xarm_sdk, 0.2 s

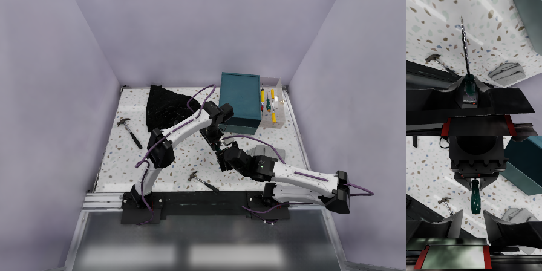R 163 -86 161, 67 41 -61, 52 -85 0, 55. L 231 -51 136, 0 -1 -100, 52 -85 1, 22. Camera -173 12 964, 49 0 -87, -1 -100 0
right.set_servo_cartesian([162.8, -86.1, 160.8, -179.9, -52.3, 31.3])
right.set_gripper_position(537)
left.set_servo_cartesian([231.0, -50.9, 135.9, 179.6, 0.3, 31.3])
left.set_gripper_position(220)

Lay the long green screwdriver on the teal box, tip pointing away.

right.set_servo_cartesian([175.6, -79.5, 157.4, -179.7, -54.2, 30.7])
right.set_gripper_position(540)
left.set_servo_cartesian([231.1, -51.0, 136.0, 179.6, 0.3, 31.3])
left.set_gripper_position(0)
